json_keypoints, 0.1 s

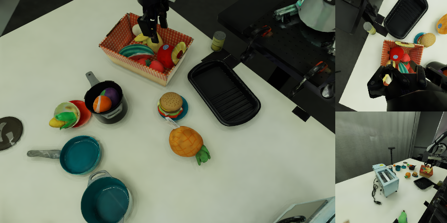R 461 -282 153, -7 18 -98, 90 44 1, 65. Camera 791 121 650, -30 -34 -89, -74 67 0
{"arm": {"points": [470.3, -304.4, 270.3, 423.3, -300.9, 152.1, 499.4, -263.8, 153.3]}}

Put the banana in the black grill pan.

{"arm": {"points": [467.5, -309.7, 279.0, 433.6, -312.3, 159.9, 480.7, -272.6, 161.6]}}
